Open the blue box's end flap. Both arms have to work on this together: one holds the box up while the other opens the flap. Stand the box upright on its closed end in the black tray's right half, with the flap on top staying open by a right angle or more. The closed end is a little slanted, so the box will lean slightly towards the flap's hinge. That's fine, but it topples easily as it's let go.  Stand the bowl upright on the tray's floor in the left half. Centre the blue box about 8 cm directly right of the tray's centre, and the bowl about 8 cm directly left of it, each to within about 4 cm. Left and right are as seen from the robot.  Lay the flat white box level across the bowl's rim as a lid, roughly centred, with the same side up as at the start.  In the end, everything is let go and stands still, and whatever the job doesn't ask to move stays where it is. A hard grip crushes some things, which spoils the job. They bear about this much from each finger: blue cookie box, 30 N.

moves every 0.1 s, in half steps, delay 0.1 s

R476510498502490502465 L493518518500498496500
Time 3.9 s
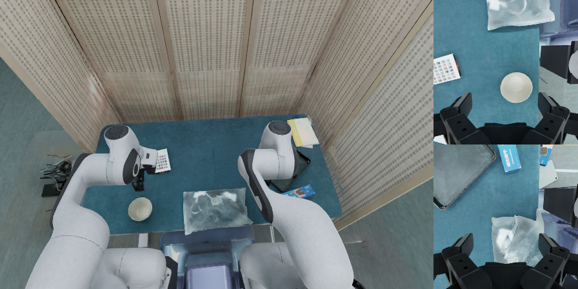C556 R548717358501600500503500400085e552631240 L425715353499600499500499400085e426631236

R452518497502480502465 L485536537501496492500
R404536491504462506466 L473572572501492484500
R365554484503448508482 L461608600500488476500
R339568481505438510500 L456636619498486472500
R333574478505434510500 L451650629496484470500
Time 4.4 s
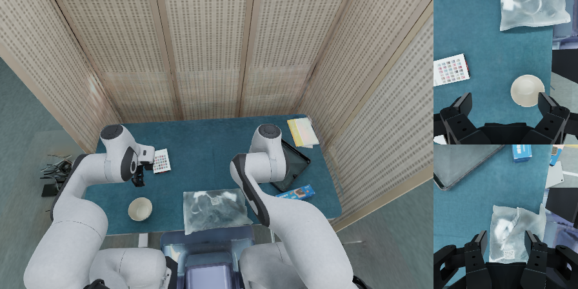C556 R536720358498600502521503402050e554631241 L422722362506600504504504400085e425628244

R333576480503432510500 L448650635496484470500
R337578483501432510500 L448642639496486472500
R337578487501432510500 L450638643498486474500
R334580488499434508500 L452636645498486474500
R334582488499434508500 L454636647500486474500
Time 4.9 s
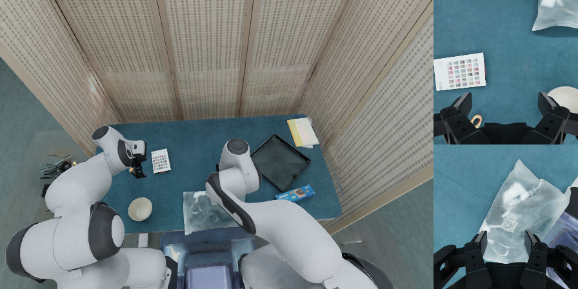C556 R506730354491599506559510420050e558628249 L413746383525597506515503401085e421625280

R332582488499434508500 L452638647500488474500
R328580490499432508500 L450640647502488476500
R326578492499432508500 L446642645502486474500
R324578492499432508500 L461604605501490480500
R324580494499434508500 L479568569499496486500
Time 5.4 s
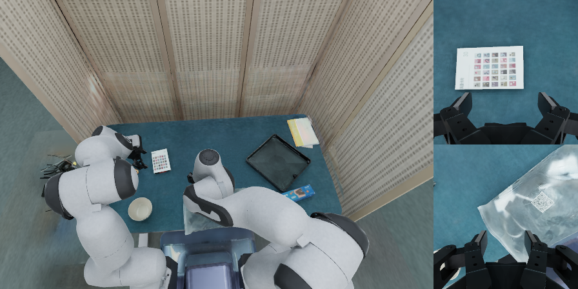C556 R477742351484599505586516452050e551624267 L404768406538592511525501403085e419636313

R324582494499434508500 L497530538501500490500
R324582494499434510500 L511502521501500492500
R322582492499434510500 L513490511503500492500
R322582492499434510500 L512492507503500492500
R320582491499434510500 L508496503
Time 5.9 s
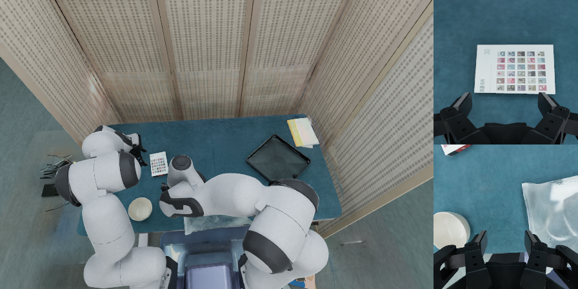C556 R448753348479598500597521493050e534626287 L402775413541591511526500403085e417643323

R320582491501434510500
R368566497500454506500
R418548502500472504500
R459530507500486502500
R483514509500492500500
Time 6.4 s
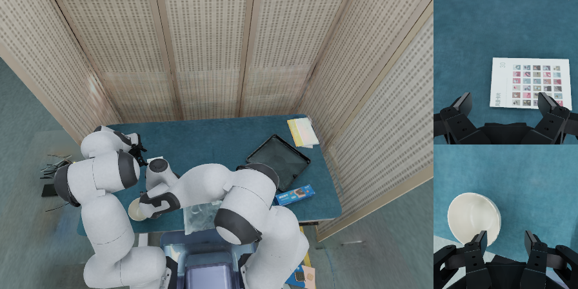C556 R424763346475597493594526522050e519635301 L403774413543590512526500403085e416643323

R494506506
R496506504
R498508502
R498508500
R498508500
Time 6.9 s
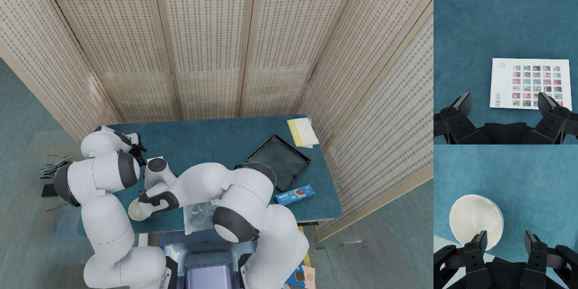C556 R422764347475597494593526525050e518636302 L403774413543590512526500403085e416643323

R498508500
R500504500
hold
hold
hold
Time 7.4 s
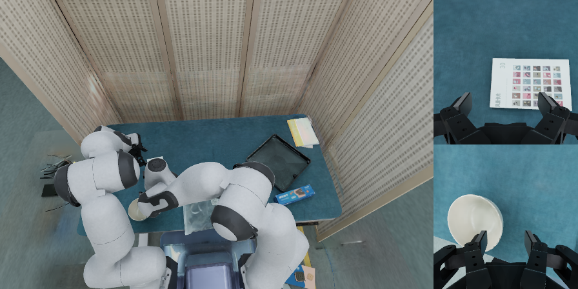C556 R422765347476597493593525525050e517636303 L403774413543590512526500403085e416643323

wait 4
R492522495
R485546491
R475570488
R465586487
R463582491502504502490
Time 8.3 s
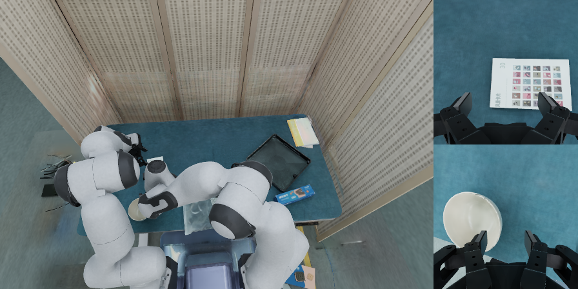C556 R422769346476597492593525526050e515638305 L403774413543590512526500403085e416643323

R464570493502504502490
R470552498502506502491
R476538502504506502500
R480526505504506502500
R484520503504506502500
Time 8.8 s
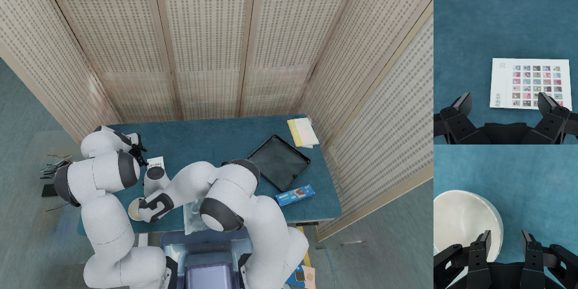C556 R418780344476597491593526527040e509644310 L403774413543590512526500403085e416643323

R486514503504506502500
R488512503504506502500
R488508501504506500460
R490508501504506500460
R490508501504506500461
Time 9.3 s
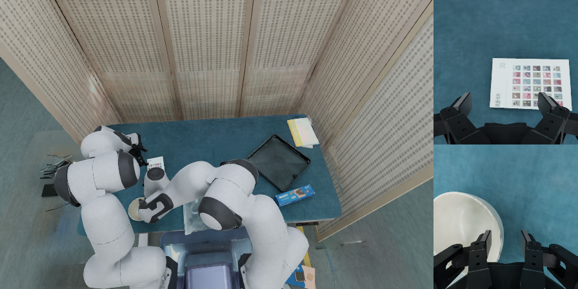C556 R417782344476597491593526527031e508645311 L403774413543590512526500403085e416643323

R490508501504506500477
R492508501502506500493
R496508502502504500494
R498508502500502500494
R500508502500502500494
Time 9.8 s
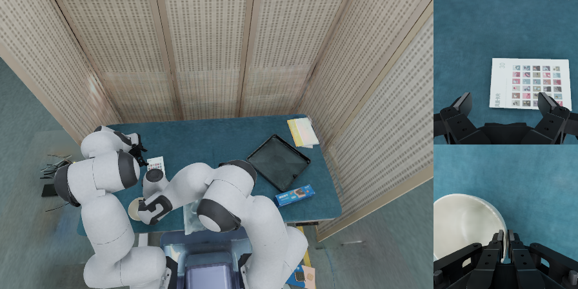C556 R416782344475597493593526525006e507646310 L403774413543590511526500403085e416643323

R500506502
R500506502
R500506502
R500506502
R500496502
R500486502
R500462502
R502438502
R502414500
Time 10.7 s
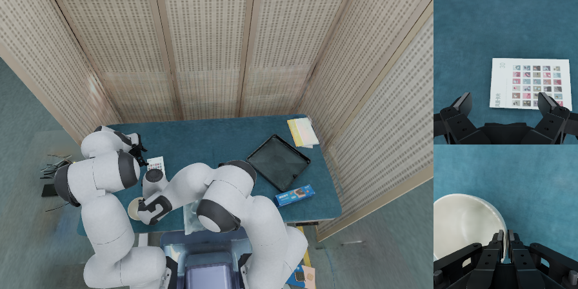C556 R416781345475597494593526524006e507645310 L403774413543590512526500403085e416643323

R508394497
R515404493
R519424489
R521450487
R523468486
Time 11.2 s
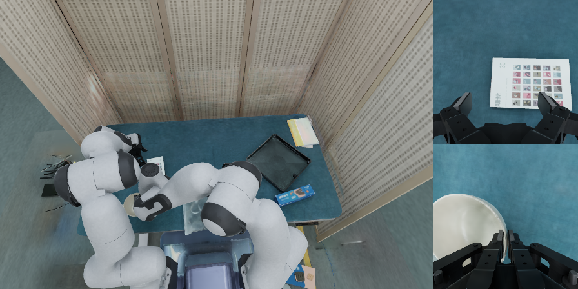C556 R413771346474596494593527524006e510642307 L403774413543590512526500403085e416643323

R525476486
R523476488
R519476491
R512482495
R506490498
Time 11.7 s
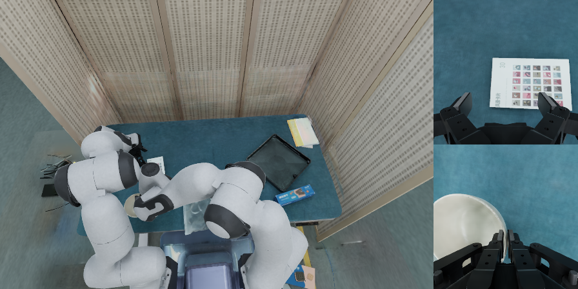C556 R416768345476597493593525525006e512640305 L403774413543590512526500403085e416643323

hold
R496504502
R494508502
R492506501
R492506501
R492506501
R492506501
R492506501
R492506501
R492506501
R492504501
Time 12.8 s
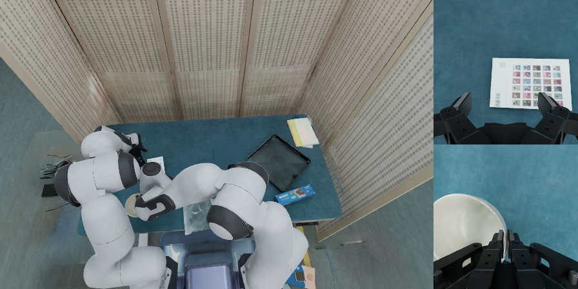C556 R417767344476597493594525524006e514638304 L403774413543590512526500403085e416643323

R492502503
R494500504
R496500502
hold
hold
